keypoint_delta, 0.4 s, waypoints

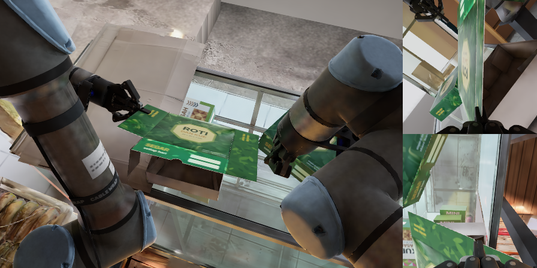R 142 568 277, -20 98 6, -27 0 -96, 1. L -157 691 486, 91 17 -38, -37 77 -52, 2. Camera 811, 0 86 52, 100 0 0

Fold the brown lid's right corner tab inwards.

R490496507500500494502500503 L500500500502496503498503498
